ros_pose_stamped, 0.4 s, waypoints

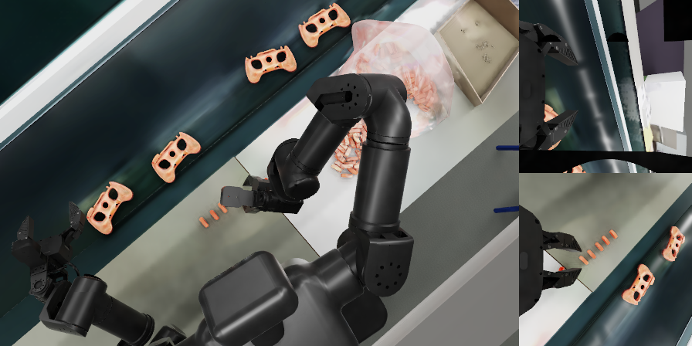R 229 -92 36, 18 26 -95, 80 -60 -1, 44. L 480 359 111, 78 -17 -60, -23 -97 -3, 108. Camera 211 -120 1350, 4 -2 -100, -54 -84 0
right_pose: {position: {x: 0.2292, y: -0.0918, z: 0.0364}, orientation: {x: -0.885, y: -0.438, z: -0.140, w: 0.076}}
right_gripper: {position: 0.0437}
left_pose: {position: {x: 0.4798, y: 0.3591, z: 0.1111}, orientation: {x: 0.887, y: -0.111, z: 0.447, w: 0.040}}
left_gripper: {position: 0.1078}

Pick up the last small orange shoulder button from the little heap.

right_pose: {position: {x: 0.2355, y: -0.1407, z: 0.0318}, orientation: {x: -0.955, y: -0.297, z: 0.026, w: -0.007}}
right_gripper: {position: 0.0441}
